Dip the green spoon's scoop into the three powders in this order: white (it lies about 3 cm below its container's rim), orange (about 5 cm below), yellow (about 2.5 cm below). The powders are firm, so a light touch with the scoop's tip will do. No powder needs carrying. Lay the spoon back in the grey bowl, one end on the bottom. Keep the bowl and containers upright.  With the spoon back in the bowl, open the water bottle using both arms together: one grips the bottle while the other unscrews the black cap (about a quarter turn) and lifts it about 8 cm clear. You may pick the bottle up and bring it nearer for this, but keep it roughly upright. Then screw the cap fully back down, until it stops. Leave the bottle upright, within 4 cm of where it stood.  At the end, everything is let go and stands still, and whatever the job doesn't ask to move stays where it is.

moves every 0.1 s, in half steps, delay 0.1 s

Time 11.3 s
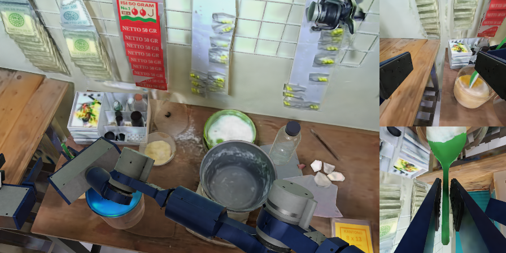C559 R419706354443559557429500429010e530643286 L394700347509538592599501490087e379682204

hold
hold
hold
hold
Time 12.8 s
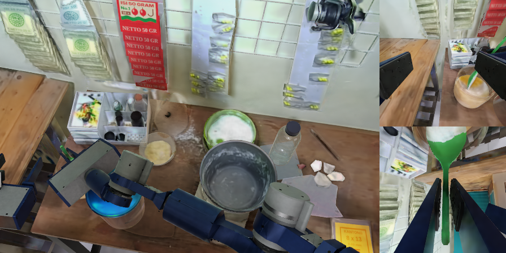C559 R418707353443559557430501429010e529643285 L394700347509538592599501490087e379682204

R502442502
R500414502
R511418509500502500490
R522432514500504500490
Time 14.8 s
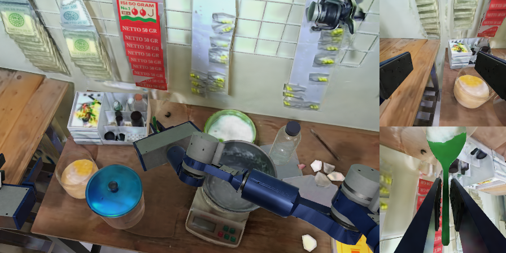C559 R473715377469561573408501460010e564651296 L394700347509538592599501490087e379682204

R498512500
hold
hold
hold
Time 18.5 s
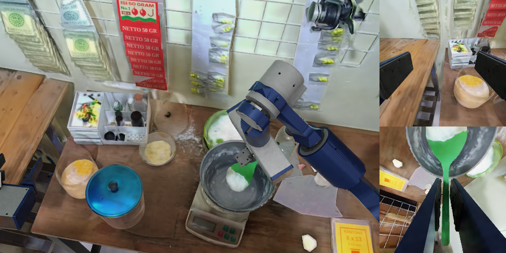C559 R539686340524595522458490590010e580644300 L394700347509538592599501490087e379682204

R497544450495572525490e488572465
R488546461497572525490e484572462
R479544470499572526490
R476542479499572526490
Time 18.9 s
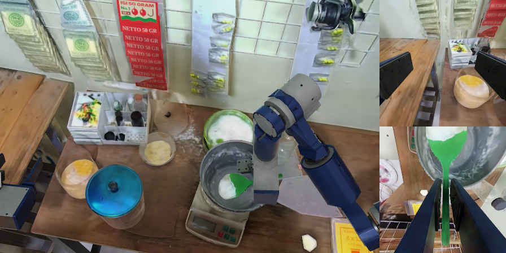C559 R538696330513599508514490599010e578658293 L394700347509538592599501490087e379682204

R474540487499570526490
R473540495499568524490
R478546500500556518490
R484552504500546514490
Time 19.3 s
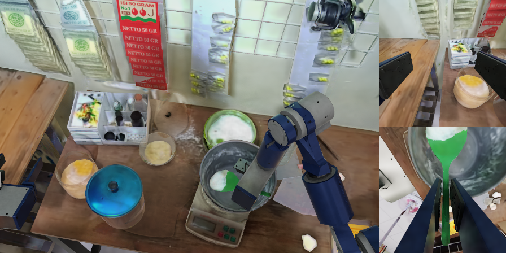C559 R533704328499600505562497579010e574670285 L394700347509538592599501490087e379682204

R494562503499532508490
R500568502500520502490
R500554500500512500490
R500538498500506500490
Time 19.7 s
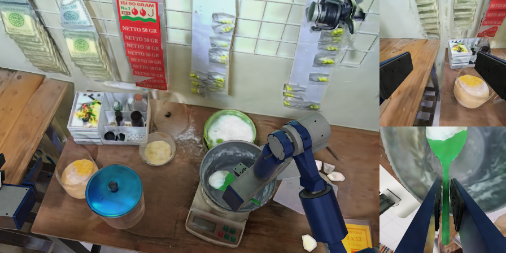C559 R531716329495600507577500564010e573677277 L394700347509538592599501490087e379682204

R500526500
R502520500
R502510500
hold
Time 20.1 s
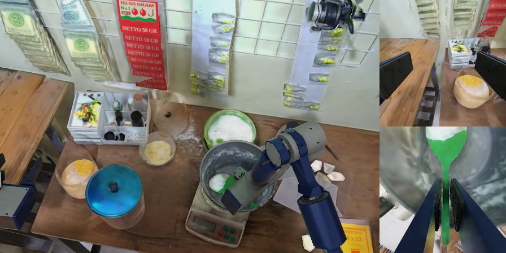C559 R531721329495600507579500562010e573679275 L394700347509538592599501490087e379682204

hold
hold
R500492502500500500514
R500484502500500500514
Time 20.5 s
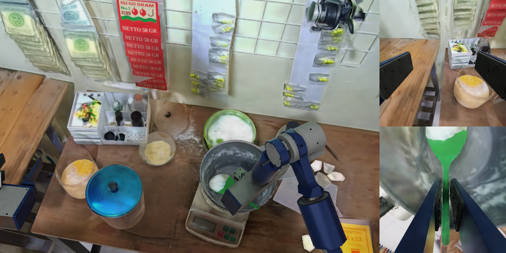C559 R532721328495600507579500562017e573678275 L394700347509538592599501490087e379682204

R500462500500500500507
R500440500
R503432506498516504500
R507436511499530508500
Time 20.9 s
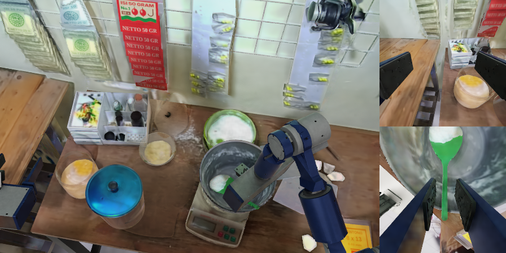C559 R532711328495600505581501558024e572676278 L394700347509538592599501490087e379682204

R512450521499554512500
R519462528498574516500
R521474530496584519500
R524482532496588521500
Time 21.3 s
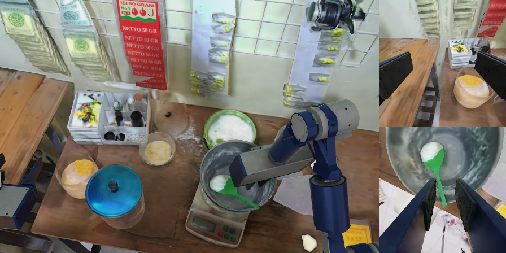C559 R536702334487599509599512511024e567674280 L394700347509538592599501490087e379682204

R524486532496590521500
R524488532494590521500
R526490531494588523500
R527492529496588523500
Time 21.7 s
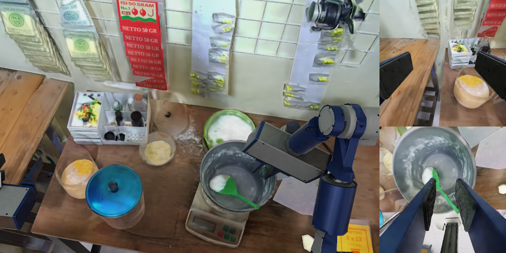C559 R541700340481597516586524454024e560675278 L394700347509538592599501490087e379682204

R531496529495588525500
R533500529493588529500
R537504526494586533500
R541508524496584537500
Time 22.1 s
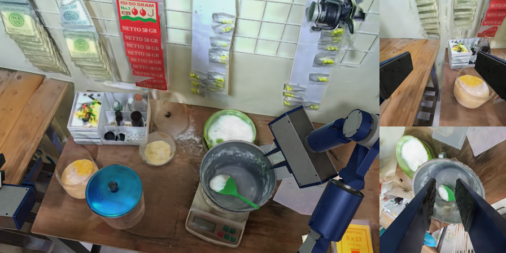C559 R548699347476593528525534409024e550674276 L394700347509538592599501490087e379682204

R547514521496582541500
R548518519497582543500
R554524518497580547500
R558528516500578550500
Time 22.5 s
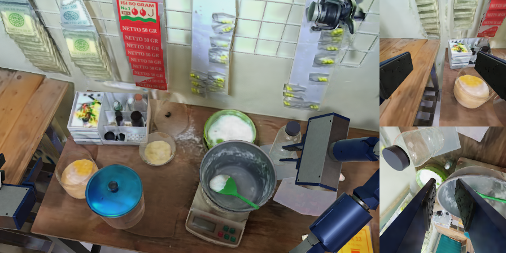C559 R558703351470586541465530411024e542673274 L394700347509538592599501490087e379682204

R560530514501570548500
R557532510503564546500
R547526509504552540500
R537522506504540532500
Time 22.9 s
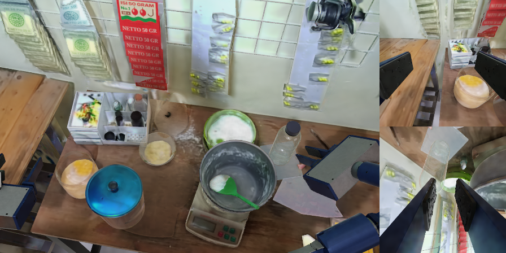C559 R570708354468574559419511442024e538672273 L394700347509538592599501490087e379682204

R525514503502526520500e510520483
R514510502501516512500e515528476
R508506499500506504500
hold
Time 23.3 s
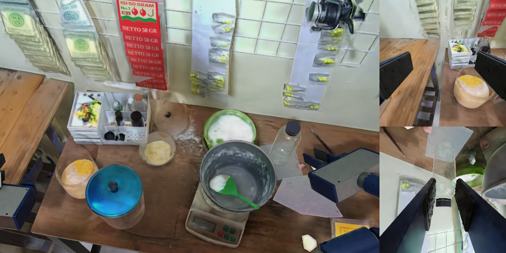C559 R575711355469569566410500457024e539674271 L394700347509538592599501490087e379682204

hold
hold
R495508511504500502540
R490518519508500503540
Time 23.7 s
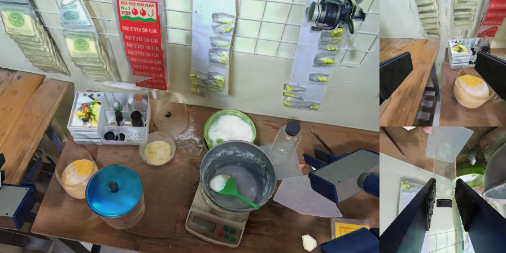C559 R575712356469568567410500457046e539675270 L394700347509538592599501490087e379682204

R483530528511500507539
R478540539515500508522e511526471
R477542543515500506507e515528470
R478542541511500505500
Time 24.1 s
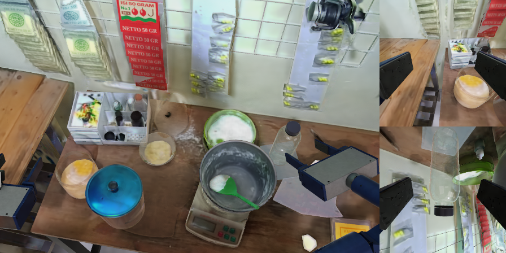C559 R571718362466560572410500457085e539677267 L394700347509538592599501490087e379682204

R477536547506500503500
R477532549
R479524543
R482520536
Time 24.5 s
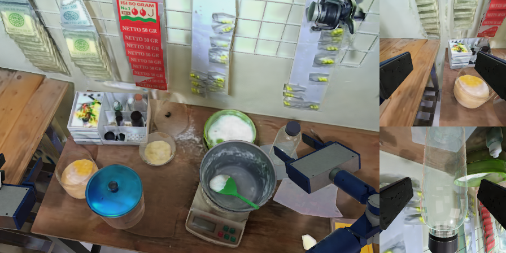C559 R566726373464556575410500457085e541678267 L394700347509538592599501490087e379682204

R489514525e510502503
R492510517e510504501
R497506508
hold
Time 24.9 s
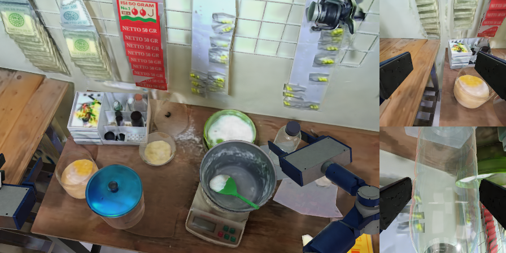C559 R564728376464556575410500457085e542678268 L394700347509538592599501490087e379682204

hold
hold
hold
R500500500502500500460
R500500500502500502460
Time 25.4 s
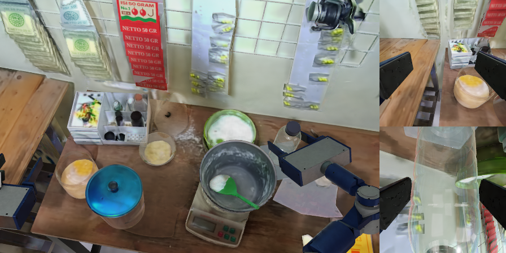C559 R564728377465556575410500457064e542678268 L394700347509538592599501490087e379682204

R500500500500500502460
R500500500500500500460
R500500500500500500460
R500500500500500500460
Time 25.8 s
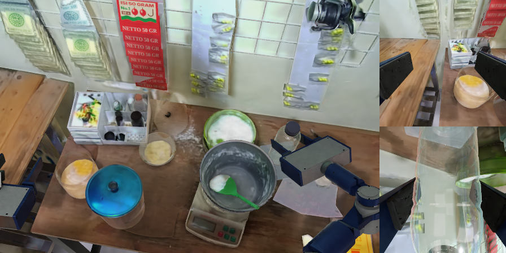C559 R564728377464556575410500457064e542678268 L394700347509538592599501490087e379682204

hold
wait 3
R500486500 L511494509495498492470
R500472500 L522486518491496487470
R494438499 L547468541481490472487
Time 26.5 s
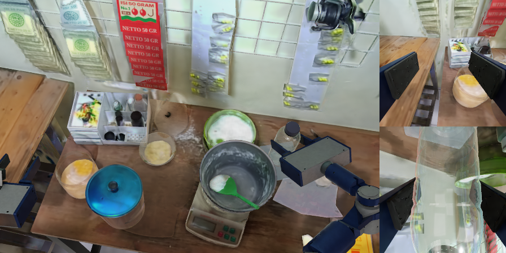C559 R564728376464557574410500457064e541677268 L396699348509541591600498491065e380685210

R490406497502498500490 L567456557469486459500
R484386498502496500490 L584440565467488457500e574556719
R483380496500496500490 L589436563467492459500e584520732
R471380493502490498490 L598434552466500469500
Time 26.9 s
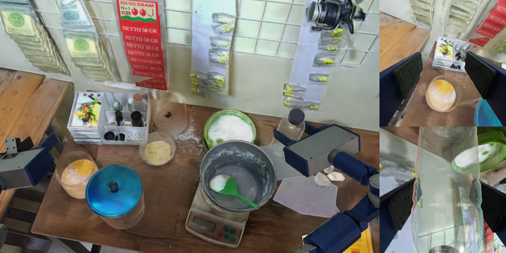C559 R561705375463557573411499455064e538672272 L413690360517559579594467505058e394694248

R458386488502486498490 L603432541467506477500
R431410479502476496490 L607432524471516491500
R408430472503468494490 L610436512472526499500
R392462466502462496490 L608438496477534511500
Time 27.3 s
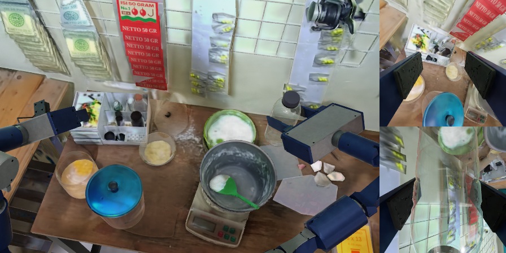C559 R547686371452557567420502441064e535667275 L435678365530575559592460504058e411683284

R385482462501458494490 L609440482480542520500
R383496459501456494490 L607446470483550528500
R383500459503454494490 L607446464485554532500
R385502458503454494490e477486494 L606448462487554532500
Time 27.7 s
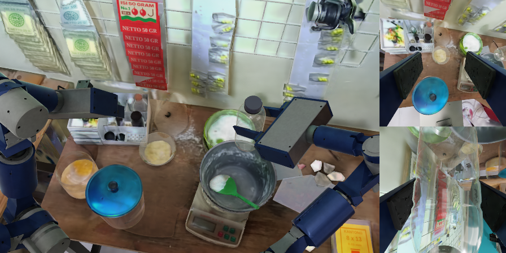C559 R526683364438559552439506421064e532666274 L455669360531586540595474481058e422666301

R385500456501456494490e475482495 L604446460487554532500
R389500458502458496490 L600448461488554534500
R395500461502460496490 L599450463487552532500
R416500467502468496490 L581458469489542525500
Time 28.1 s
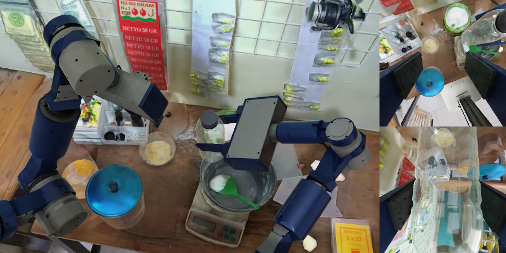C559 R500684354426561528471509405064e528663273 L479658351518597517581495442058e436643309

R433500473502472496490 L566466475492534519500
R456500483502482496490 L542478483495522513500
R473498491502490498490 L527484491497514508500
R487500495 L513492494498506504500
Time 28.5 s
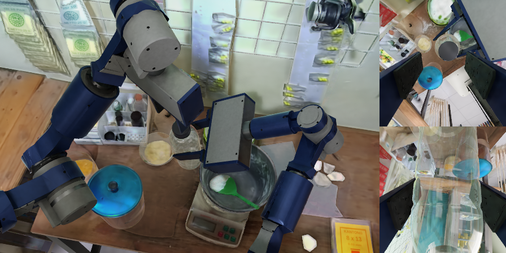C559 R490685349424563518485510402064e527661274 L489653347510599510570500428058e442629309

L504496498
hold
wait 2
L500510500
L500522500
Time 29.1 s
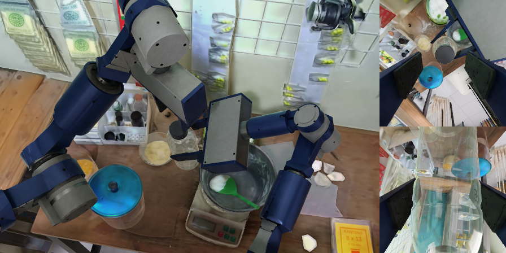C559 R489685349424563517486510401064e526661274 L490653347510599510569500428058e443628309

L502538498
L504548498
L502548500
L502540502
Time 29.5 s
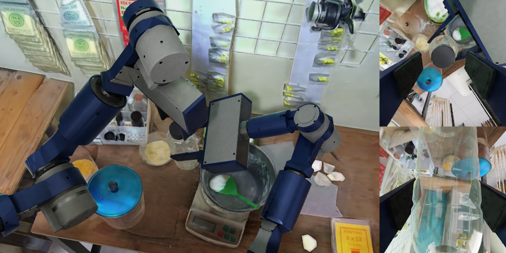C559 R489685349424563517486510401063e526661274 L490661346510599509569500428058e442633308

L502528502
L502520502
L502510500
hold
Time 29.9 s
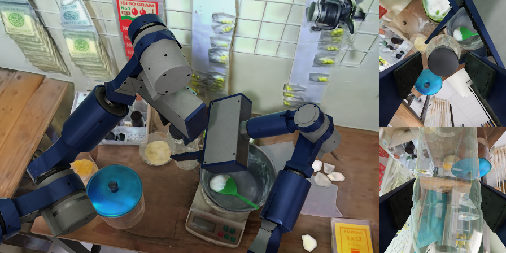C559 R489685349424563517486510401063e526661274 L491666347510599509569500428058e441637308

hold
hold
L498500500500500500460
L500500500500500500460
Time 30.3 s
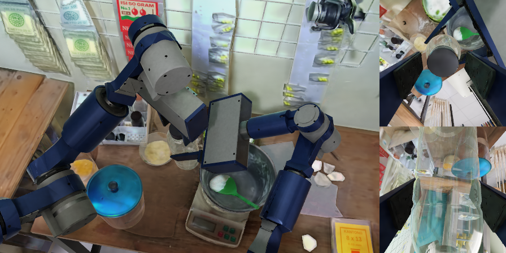C559 R489685349424563517486510401063e526661274 L491666347510599509569500428048e441637308

L500500500500500500463
L500500500500500500463
L500500500500500500463
hold
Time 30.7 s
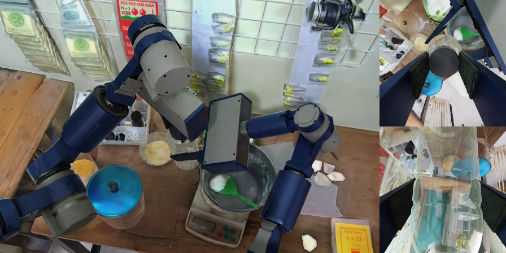C559 R489685349424563517486510401063e526661274 L491666347510599510569500428038e442637308

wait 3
L500500500498492500490
L500500500498482498490
L500500500496458496490
L500500500493440495490
L500498500493422493490
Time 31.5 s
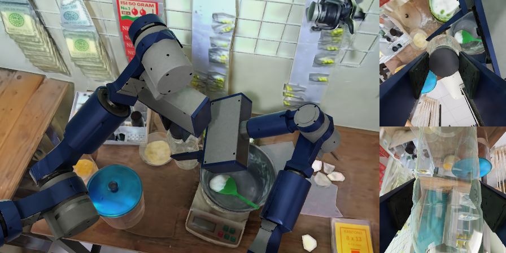C559 R489685349424563517486510402063e526661274 L491666347510599509587496450038e444637305

L500500500491406491490
L500500500491404491490
L500500500491408491490
L500500500491420491490
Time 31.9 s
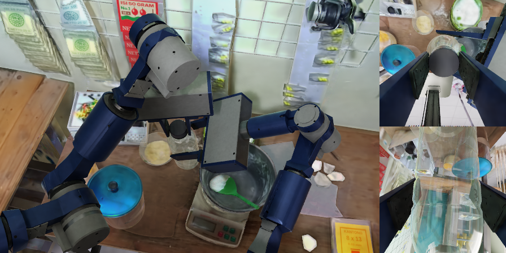C559 R489685350424563517486510402063e526661274 L491666347510599510597488520038e449637300

L500498500493430493490
L500498500495446494490
L500500498496458496490
L498486498496468496490
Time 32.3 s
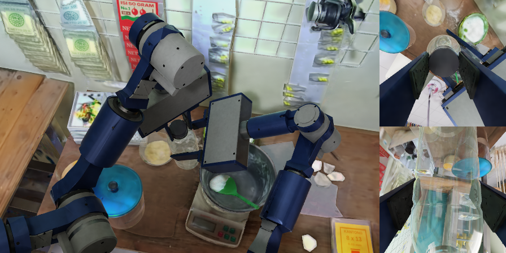C559 R489685349424563517486510402063e526661274 L491666347511599510579486559038e453635297

L498468498498474498490
L493442495500486500490
L491422493e496448521
L493420493e494444523
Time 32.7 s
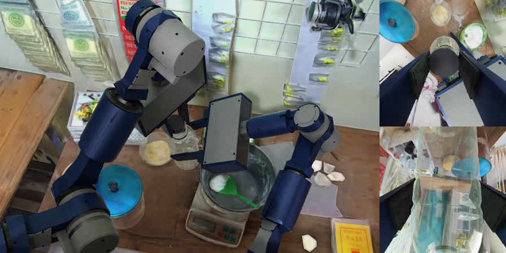C559 R489685349424563517486510401063e526661274 L490655345511599509572486568038e454629297

L491426495
L496448496
L498468498
L498488498
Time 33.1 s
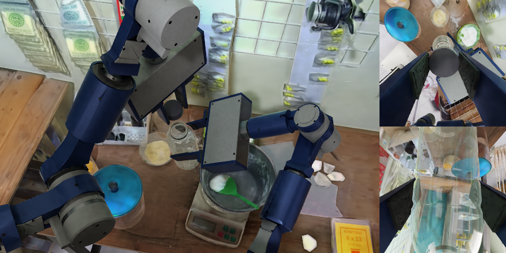C559 R489685349424563517486510401063e526661274 L489644345510599510572486568038e453621299

L498496500
hold
hold
L502514500
L502528502
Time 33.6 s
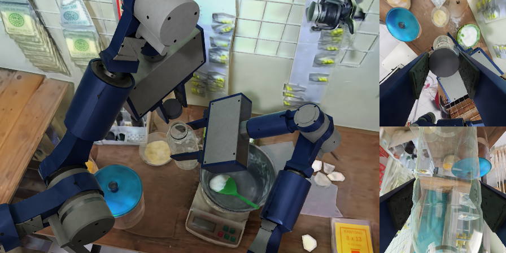C559 R489685349424563517486510401063e526661274 L488644345510599510572486568038e453621299

L504556504
L509576505498498498490
L509572505
L506558503
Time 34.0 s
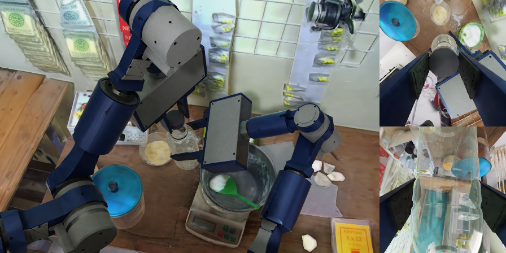C559 R489685349424563517486510401063e526661274 L490656345511599509571486569038e453629298

L504544504500504500490
L502534502500510500490e485528508
L502528502502512502490e483522510
L502526504502514502490
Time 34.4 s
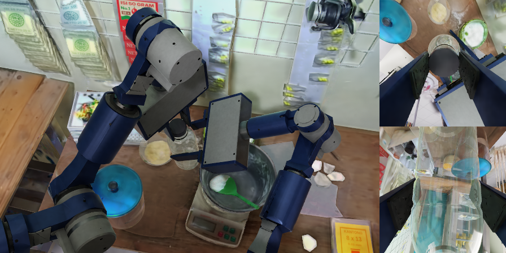C559 R489685349424563517486510401063e526661274 L490664346511599509574486565038e451636298

L500514502502528504490
L498504500502540504490
L500500500507560505490
L500500500509578507490
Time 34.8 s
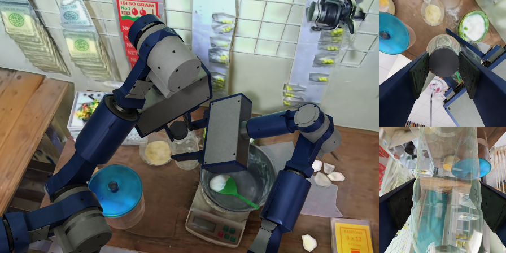C559 R489685349424563517486510401063e527661274 L491666347511599509589486544038e449638300

L500500500509586509490
L498500500509592509490
L500500500509584507490
L500500502509574507490
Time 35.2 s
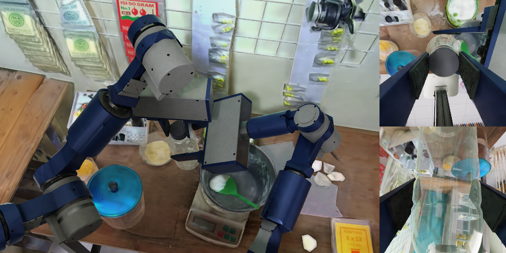C559 R489685349424563517486510401063e527661274 L491666347511599509597491479038e444638305

L500500500507560507490
L500500500505550506490
L500500500504540504490
L500500500504534502490
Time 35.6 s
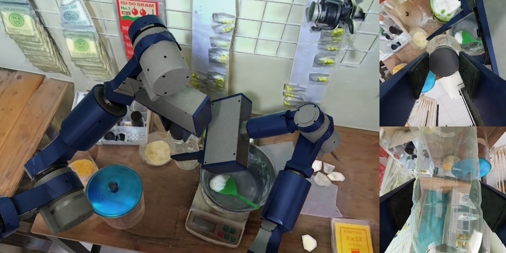C559 R489685349424563517486510401063e527661274 L491666347510599509580497440038e440637309

L500500500502532502490
L500500500502532504490
L500500500502524504490
L500500500500500500490
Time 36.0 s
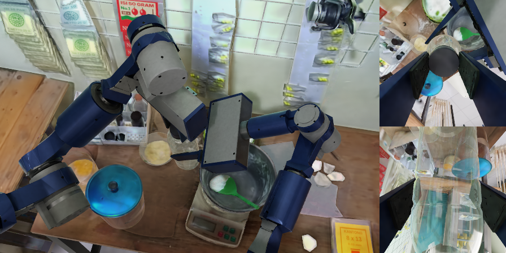C559 R489685350424563517485509402063e527661274 L491666347511599510568500427038e438637311

L500500500500500500490
hold
hold
hold
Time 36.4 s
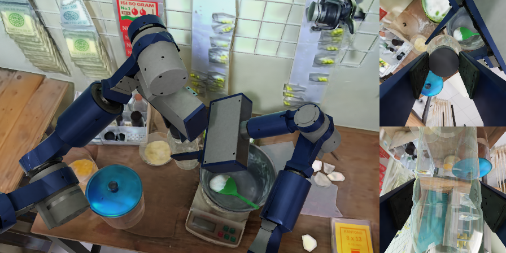C559 R489685350424563517485510402063e527661274 L491666347511599510568500426038e438636311

L500492498500504500521
L498482498500504500521
L494462497500498500515
L492444497
R513500505498506500490 L474458505503486492500
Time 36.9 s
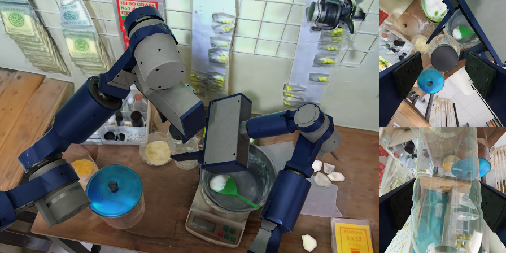C559 R489685349424563517487511401063e527661274 L490660346510599509565500424059e438635311

R527500511498512502490 L459480515506476485500
R559500524498524504490 L438510525508466481500
R584498533498532504490 L427528530508460477500
R603498539498540504490 L423536531507456475500
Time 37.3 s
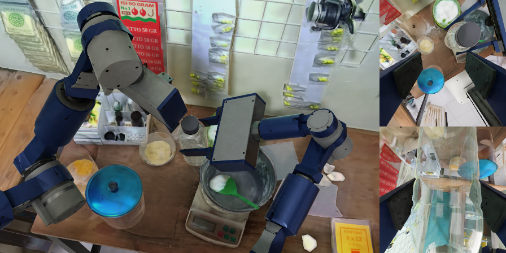C559 R500684354426561528471509405063e528663274 L478659351521596518579494440059e432643311

R611498542499544506490 L423536531509456475500e455586479
R615498544497544506490 L433532528508462479500
R615498542497544506490 L442528524506466481500
R615498542499544506490 L462518516505476487500
